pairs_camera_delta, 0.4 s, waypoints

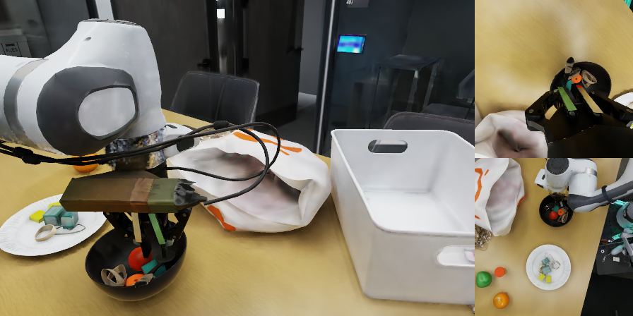R -135 151 504, 3 89 45, -100 0 7, 25. Camera 447, -3 -89 -45

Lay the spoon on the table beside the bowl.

position x=-1 y=+33 z=+13 rotation rx=+0.3 ry=+0.6 rz=+0.0 grip=+1
